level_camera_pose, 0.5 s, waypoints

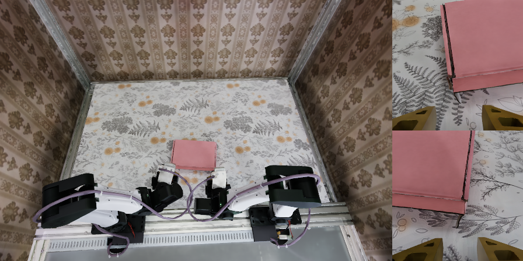R 95 900 311, -5 53 85, 100 -3 7, 23. L -100 888 326, 15 53 83, 98 3 -20, 30. Camera 935, 1 86 52, 100 -1 0
R524725328495553585600497507023 L475722332515553583598503480030

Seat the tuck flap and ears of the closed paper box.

R523724328497552585600497505024 L473723332512552584598505483029
